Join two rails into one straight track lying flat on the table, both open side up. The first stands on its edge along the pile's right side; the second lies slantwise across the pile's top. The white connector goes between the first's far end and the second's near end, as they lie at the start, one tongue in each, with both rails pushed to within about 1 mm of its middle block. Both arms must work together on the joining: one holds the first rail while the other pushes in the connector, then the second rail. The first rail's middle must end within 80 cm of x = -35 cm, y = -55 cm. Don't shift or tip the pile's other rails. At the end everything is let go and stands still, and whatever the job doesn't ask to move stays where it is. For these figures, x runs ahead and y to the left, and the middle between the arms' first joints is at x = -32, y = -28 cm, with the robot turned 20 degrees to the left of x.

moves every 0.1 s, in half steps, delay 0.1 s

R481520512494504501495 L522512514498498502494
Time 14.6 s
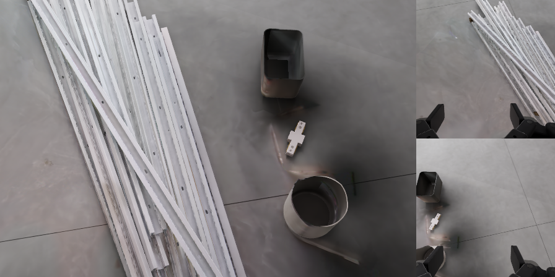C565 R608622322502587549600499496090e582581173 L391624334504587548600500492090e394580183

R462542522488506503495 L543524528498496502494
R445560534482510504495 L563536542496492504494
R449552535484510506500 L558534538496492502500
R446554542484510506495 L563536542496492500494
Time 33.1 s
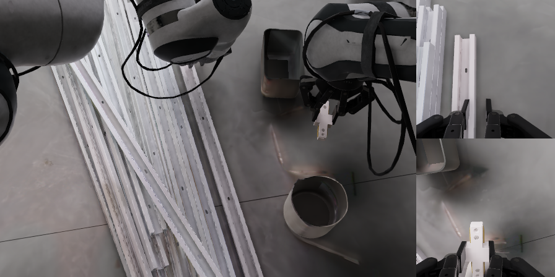C565 R559691353494598483599503485033e586559267 L494716406482592533596510526026e426601313

R581482451505458491490 L524504500513504487500
R578484454505460491490 L524504498515504490500
R564484461505470491490 L518502496512502495500
R555486466505474493490 L516500496512502497500
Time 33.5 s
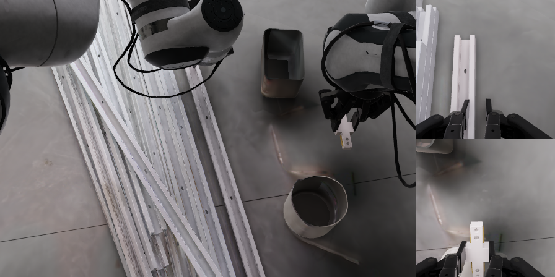C565 R568690348498598482600503505033e587557262 L497717407488591540597502525026e425600313

R549486471505478493490 L514498499512500501500
R548488475505480493490 L512496499512500501500
R546488477505482491490 L512496499510500501500
R542488480505484491490 L512496499510502501500
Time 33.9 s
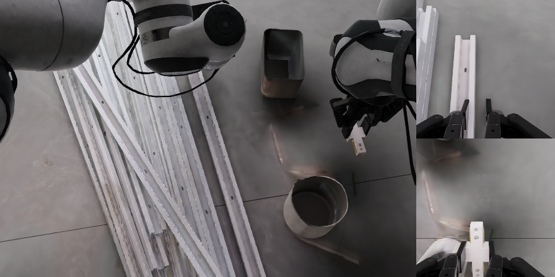C565 R572690345499598482599504515033e587556260 L497717406487589544597502525026e426599312

R536488482505488493490 L510496499506502499500
R529488487505492493490 L510496497512502501500
R525488489507494493490 L508496497520502502500
R523488490507496493490 L508496497526500503500
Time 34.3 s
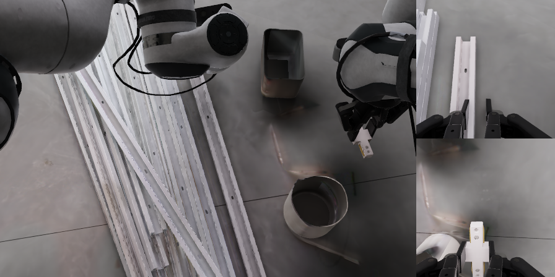C565 R574690344500598482598504520033e587556258 L498717407486586549597502525026e428598311

R523488490507498493490 L505494493529500505500
R523488490505498493490 L505492491529500507500
R519490490505498493490 L503492492529502507500
R511492493504498496490 L501492494527500507500
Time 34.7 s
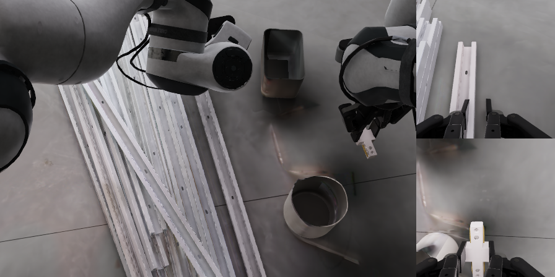C565 R576689344502599483598502521033e587555257 L498717406484577561597501525026e432597308

R504496498 L499492494527500507500
L497492494529500509500
R496502502 L495490494529500509500
R496504504 L495492494521498508500
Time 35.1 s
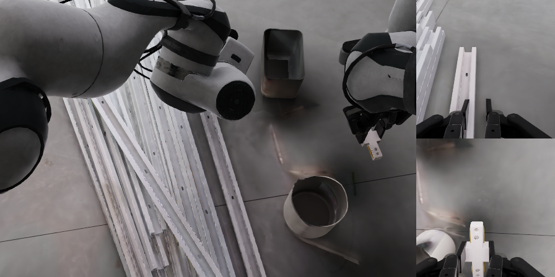C565 R577688343503599485597500522033e587555254 L498717406482567572597500524026e437596305

R498504504 L496492496513498505500
R498504504 L496492498506498503500
R498504504 L496492502
R498504504 L494492503
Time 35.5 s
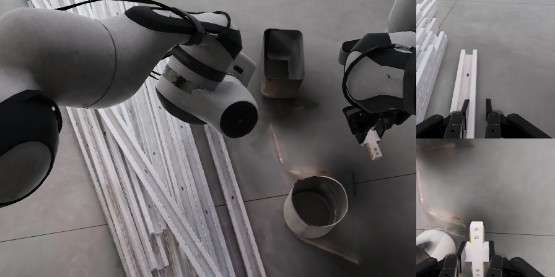C565 R577688343503599485597500522033e587555254 L498717405481562576597500524026e440596303

R498504504 L496492502
R498504504 L500494500
R498504504 L500494500
R498504504
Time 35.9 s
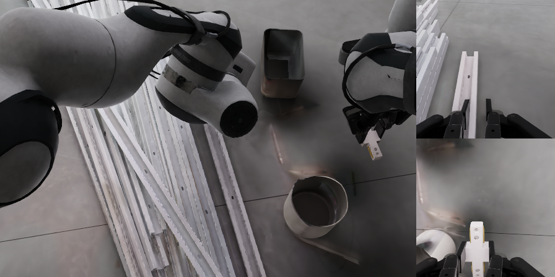C565 R577688343503599485597500522033e587555254 L498716405480562576597501525026e440596303

R498504504
R498502504
R498500504
R498500504
